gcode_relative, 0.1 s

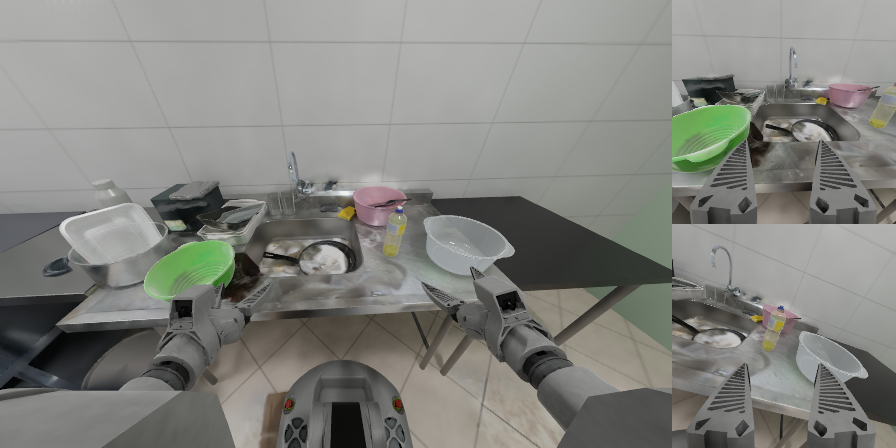R 226 -268 323, 94 -2 -34, 10 -94 33, 119. L 216 267 305, 93 1 -37, 2 -100 1, 119. Base. Camera -110 25 718, 84 0 -55, 0 -100 -1

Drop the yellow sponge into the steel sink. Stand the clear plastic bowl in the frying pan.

M100 (base) 5.0 0.6 0.0
